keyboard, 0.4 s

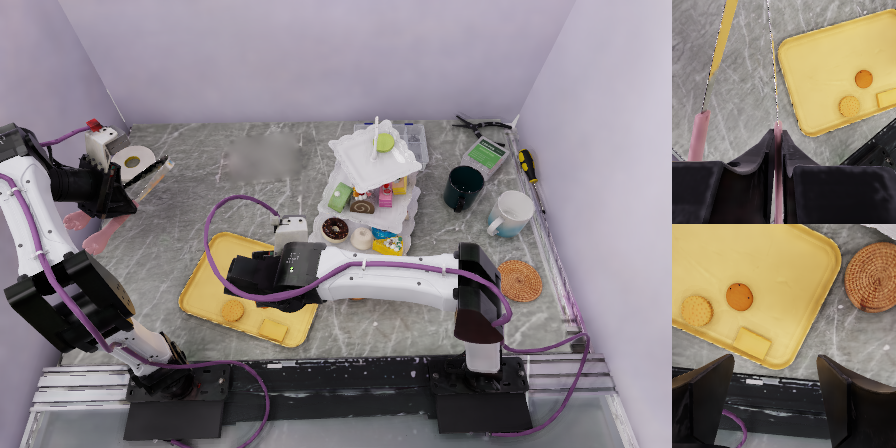R -75 775 331, -10 80 59, 99 4 11, 75. L -382 684 460, 51 72 48, 80 -18 -58, 5. Camera 941, 1 85 53, 100 -2 0

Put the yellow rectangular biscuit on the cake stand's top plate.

R> a40 f69 s24 e7 j1 L> x5
